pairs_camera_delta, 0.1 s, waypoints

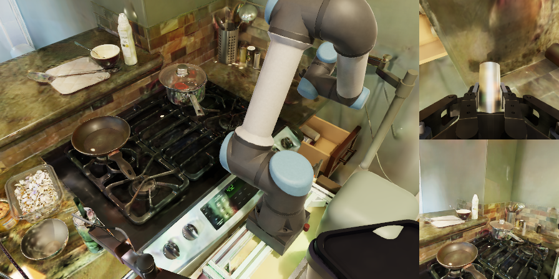R 464 -238 1336, 20 21 96, -56 -77 29, 27. Camera 1052, 0 -72 -69

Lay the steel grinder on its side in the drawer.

position x=+8 y=+76 z=-80 rotation rx=-5.4 ry=+5.6 rz=+26.2 grip=-12
